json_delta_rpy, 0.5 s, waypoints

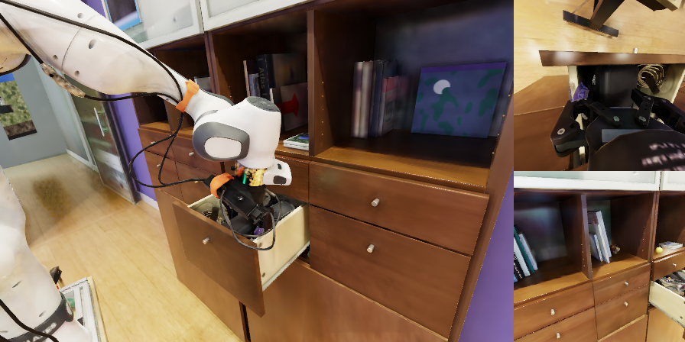R 475 -103 183, -4 29 -96, -15 94 29, 88. Camera 175 -597 571, 54 75 -37, 79 -61 -9

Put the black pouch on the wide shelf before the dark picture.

{"arm": {"position": {"x": -6.4, "y": 14.6, "z": -0.2}, "rotation": {"roll": 7.8, "pitch": 1.0, "yaw": 0.2}}}
